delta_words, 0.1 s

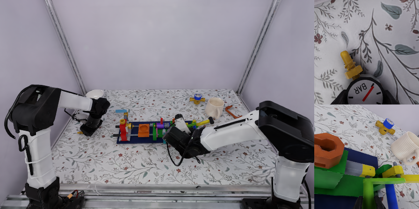R 139 572 476, 20 44 88, 89 -46 3, 12. L -390 645 543, -50 85 17, 35 2 94, 43. Camera 660, -1 64 77, 100 2 0

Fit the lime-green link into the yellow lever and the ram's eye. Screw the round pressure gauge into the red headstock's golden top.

R left 1 up 3 away 7 tipaway 1 cw 1 tipleft 2 close 12 L right 0 tipaway 0 close 43
